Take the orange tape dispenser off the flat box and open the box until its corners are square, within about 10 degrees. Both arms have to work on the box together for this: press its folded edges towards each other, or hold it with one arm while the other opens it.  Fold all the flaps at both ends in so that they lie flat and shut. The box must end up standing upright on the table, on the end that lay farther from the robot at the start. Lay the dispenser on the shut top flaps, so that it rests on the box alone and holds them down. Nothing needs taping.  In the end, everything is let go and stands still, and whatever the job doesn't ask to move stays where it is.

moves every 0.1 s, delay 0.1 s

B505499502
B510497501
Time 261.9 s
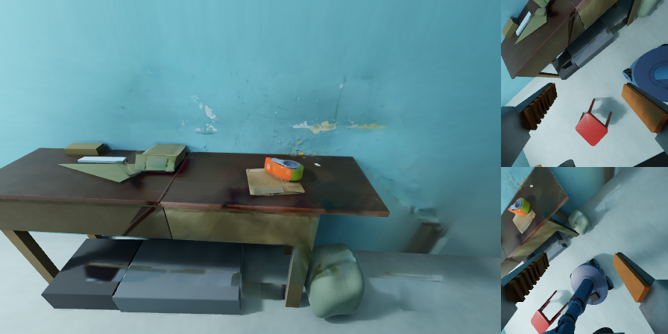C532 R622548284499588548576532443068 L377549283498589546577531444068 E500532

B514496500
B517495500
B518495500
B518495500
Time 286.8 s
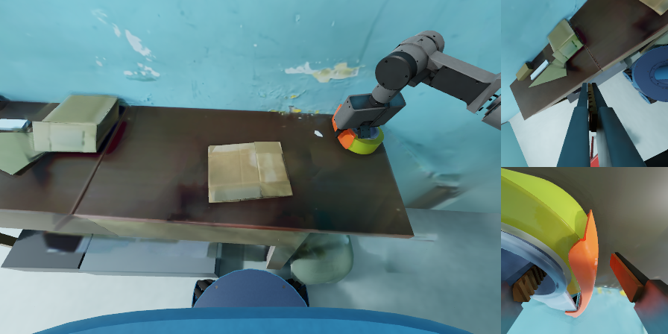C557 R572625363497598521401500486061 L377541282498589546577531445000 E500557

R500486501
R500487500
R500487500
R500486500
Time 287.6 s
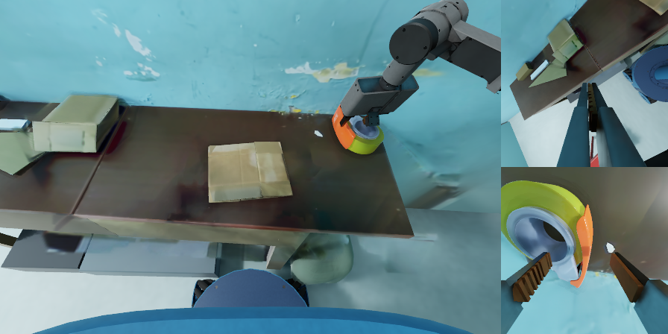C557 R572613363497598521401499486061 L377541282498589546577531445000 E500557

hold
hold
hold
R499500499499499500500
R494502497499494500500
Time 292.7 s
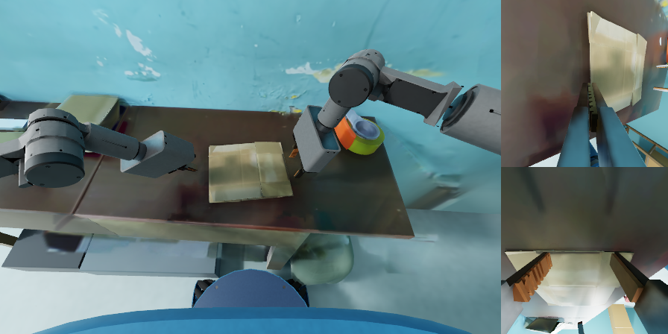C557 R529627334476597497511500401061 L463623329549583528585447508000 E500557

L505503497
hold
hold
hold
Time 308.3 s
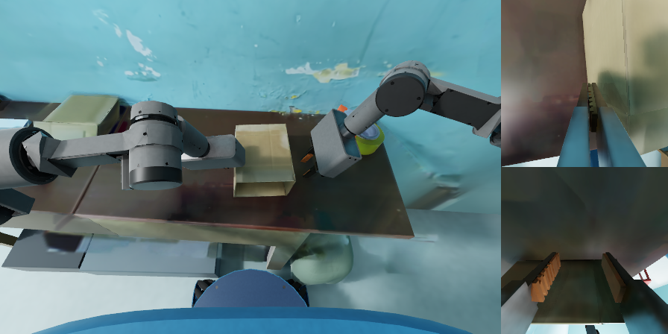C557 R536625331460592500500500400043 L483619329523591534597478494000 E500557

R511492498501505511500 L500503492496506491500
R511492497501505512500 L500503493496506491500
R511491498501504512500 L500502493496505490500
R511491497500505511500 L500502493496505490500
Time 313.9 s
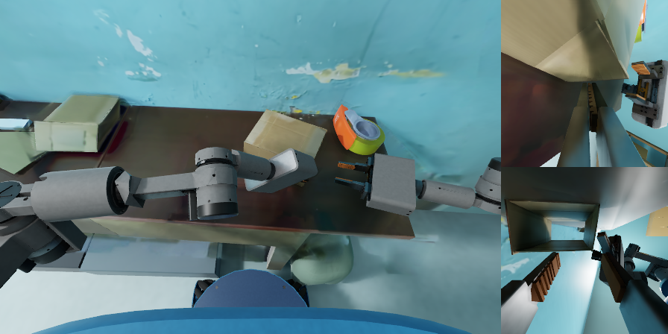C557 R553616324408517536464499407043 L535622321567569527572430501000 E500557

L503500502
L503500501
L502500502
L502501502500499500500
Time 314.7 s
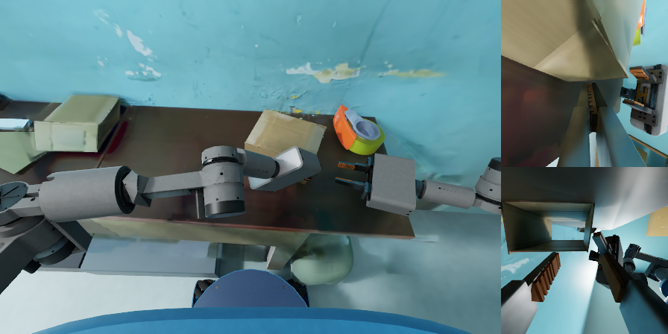C557 R553616324408517536464499407043 L537622323566569529572430502000 E500557

L502501501500499500500
L502501501
L502500502
L502500502
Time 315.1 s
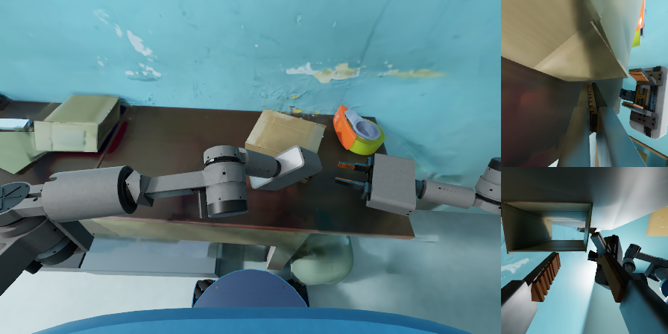C557 R553616324408517536464499407043 L537622324566569529572430503000 E500557

hold
L501500501
hold
hold
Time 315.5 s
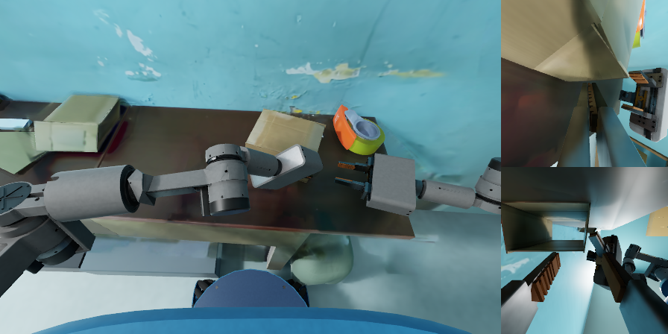C557 R553616324408517536464499407043 L538622324566569529572430503000 E500557

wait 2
L497502500
L490505500498501501500
L481508500497503501500
L471510499496504500500
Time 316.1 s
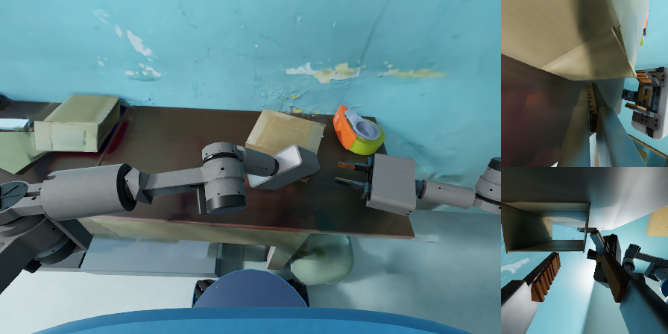C557 R553616324408517536464499407043 L535623324566570527572431503000 E500557

L463510498495505499500
L458508496494506499500
L454506492493506498500
L453501488494506495500
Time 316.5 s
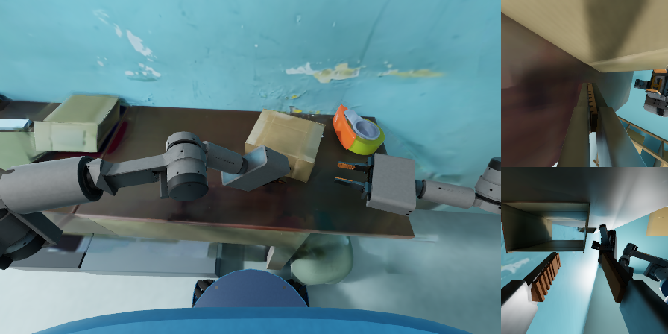C557 R553616324408517536464499407043 L519627322569571515572430501000 E500557

L452496485494505493500
L454492483495504493500
L457488481496504492500
L461484479496503491500
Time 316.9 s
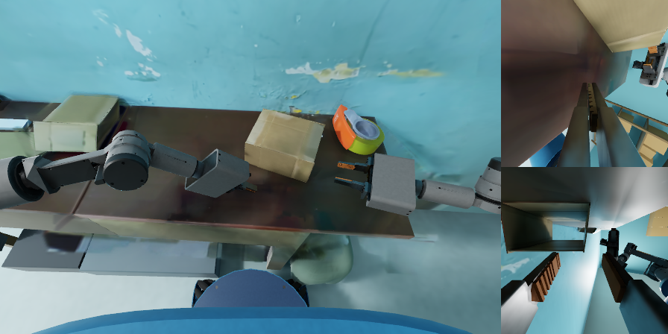C557 R553616324408517536464499407043 L499625314577564504564423499000 E500557

L466480479497501490500
L470480482499500491500
L477481484499500492500
L483484487500499493500
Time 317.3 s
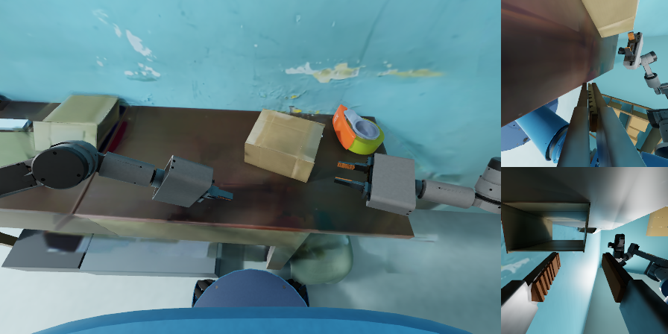C557 R553616324408517535464499407043 L486616305585553500553415499000 E500557

L487488491500499495500
L493493495499500497500
L498498498
hold
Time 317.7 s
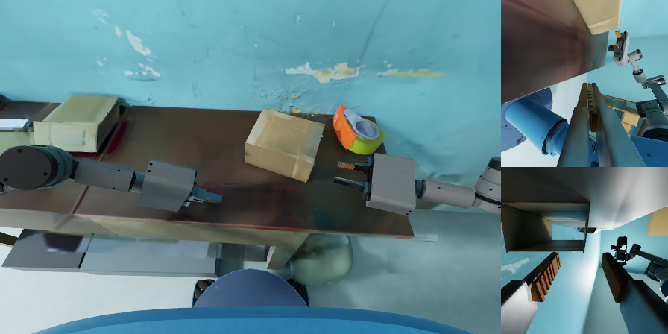C557 R553616324408517535464499407043 L482611302588547500547412500000 E500557

hold
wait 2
R495501501
R489501502
R486501502
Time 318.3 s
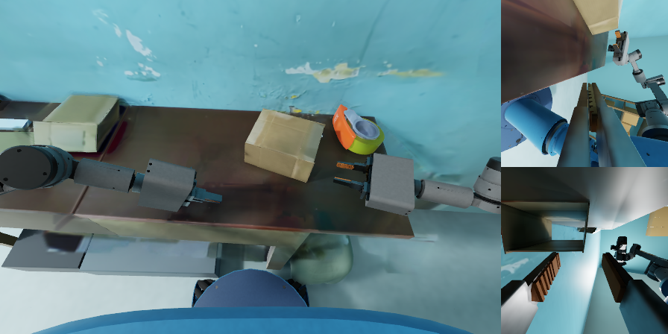C557 R552616324408517535464499407043 L482611302588547500547412500000 E500557

R489502501
R489502501
R487501502
R486501502500501500500
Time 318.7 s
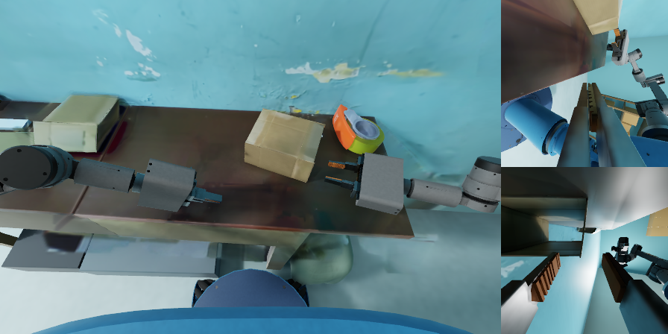C557 R547617324408517535464499407043 L482611302588547500547412500000 E500557

R489501502
R489502502
R488503503
R487502504
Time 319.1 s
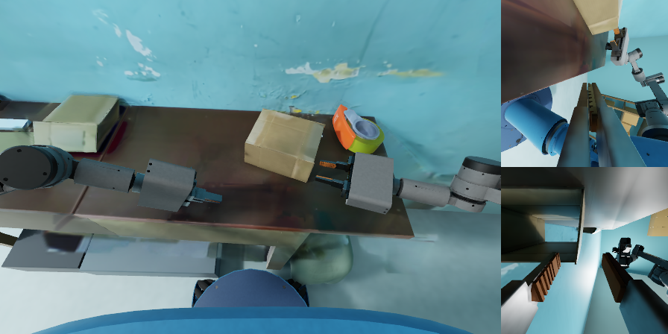C557 R541617325408517536463500407043 L482611302588547500547412500000 E500557

R491501502
R491502502
R489503504
R488502505
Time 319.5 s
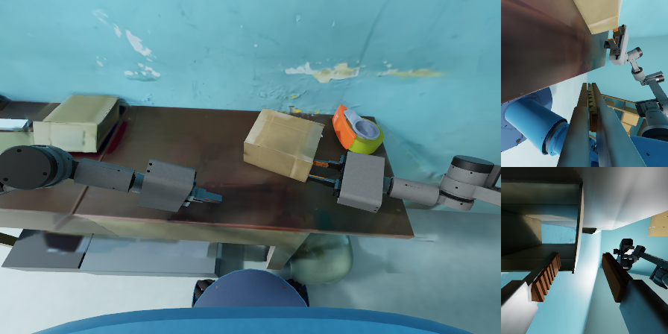C557 R537618327408517536463499407043 L482611302588547500547412500000 E500557

R488502505
R489502504
R490502503
R491502503
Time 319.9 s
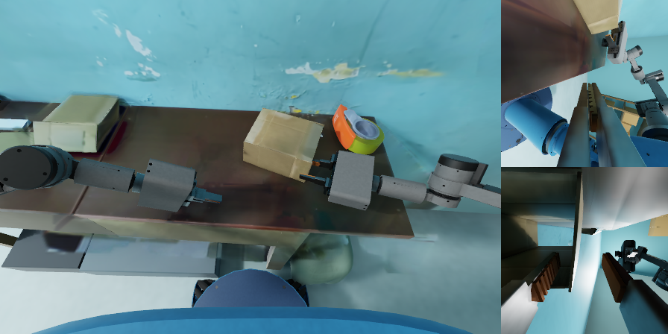C557 R532619328408517536464499407043 L482611302588547500547412500000 E500557

R492502503
R493502502
R494501502
R494501502
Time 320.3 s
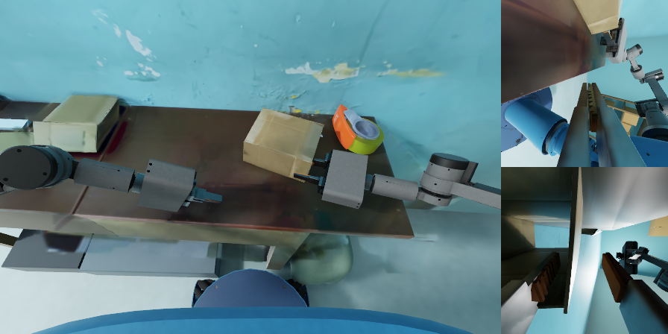C557 R529620329408517536464499407043 L482611302588547500547412500000 E500557

R494501502
R495501502
R496501502
R496501501
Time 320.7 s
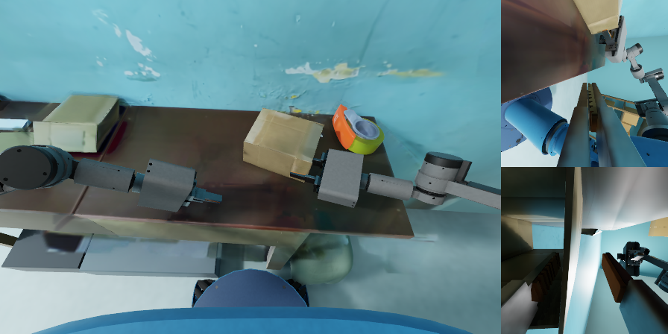C557 R527620330408517536464499407043 L482611302588547500547412500000 E500557

R497501501
R497501501
R497501501
R497501501
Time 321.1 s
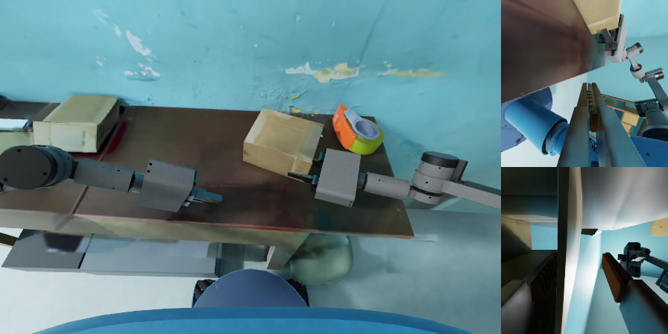C557 R525621331408517536464499407043 L482611302588547500547412500000 E500557

R497501501
R497501501
R498501501
R498501501
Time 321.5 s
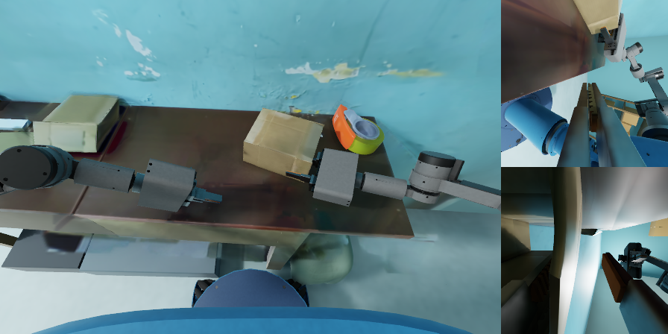C557 R524621331408517536464499407043 L482611302588547500547412500000 E500557

R498501501
R498500501
R497500501
R497501501
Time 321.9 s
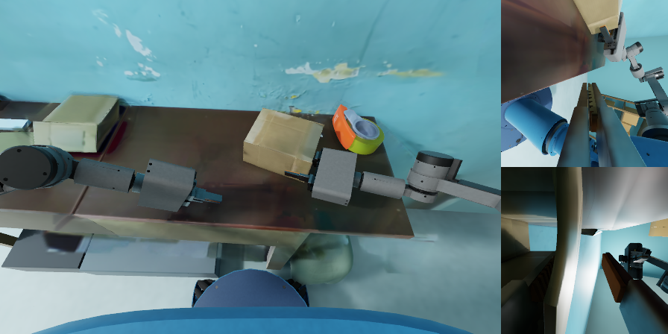C557 R523621332408517536464499407043 L482611302588547500547412500000 E500557

R498501500
R498501500
hold
R499500501500500500460
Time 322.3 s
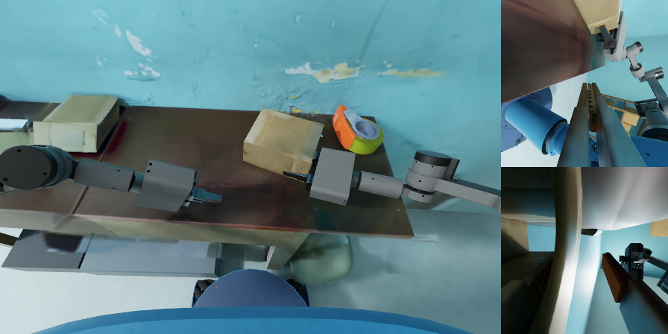C557 R523621332408517536464499407043 L482611302588547500547412500000 E500557

R500500501500500500460
R500501500500500500483
hold
hold
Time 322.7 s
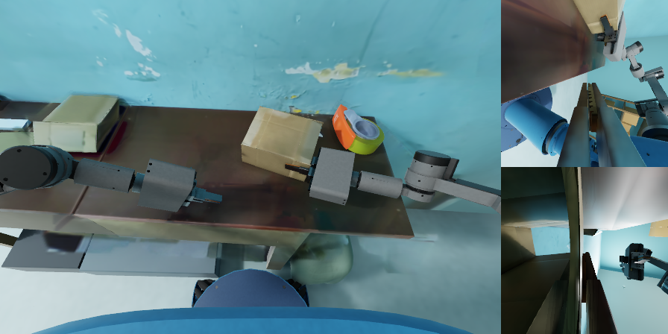C557 R522621332408517536463499407002 L482611302588547500547412500000 E500557

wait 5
R499499497 L500496505
R499497494 L500493510
R499497494 L500492511
R499498494 L501492511
